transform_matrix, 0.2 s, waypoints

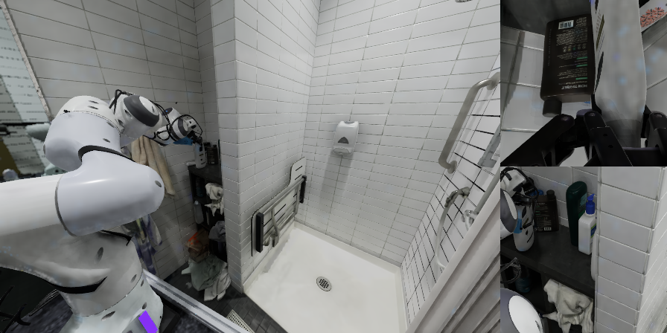R 807 458 303, 72 7 -69, -9 100 0, 33. Camera -87 -360 544, 86 38 -34, 41 -91 0
matrix: -0.684 -0.092 0.724 0.807 -0.061 0.996 0.070 0.458 -0.727 0.004 -0.687 0.303; gripper: 0.033

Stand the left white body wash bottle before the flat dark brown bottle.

matrix: -0.683 -0.092 0.724 0.806 -0.062 0.996 0.068 0.458 -0.728 0.001 -0.686 0.301; gripper: 0.001
